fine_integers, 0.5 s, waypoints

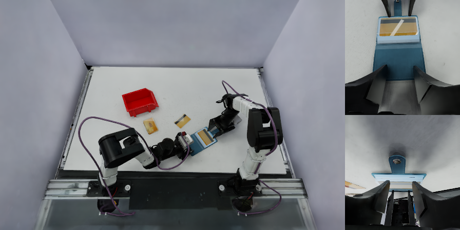R 276 -206 24, -14 24 -96, -86 -51 1, 45. L 204 -79 20, 45 -83 -32, -88 -48 0, 50. Camera -164 9 946, 51 0 -86, 0 -100 0
27610,-20625,2385,-25879,14852,3703,4530,20389,-7911,1950,18552,-11066,13324,4996

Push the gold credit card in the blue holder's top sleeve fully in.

26517,-19053,1982,-25947,14891,3586,4502,20195,-7579,1079,18882,-11183,13038,5004
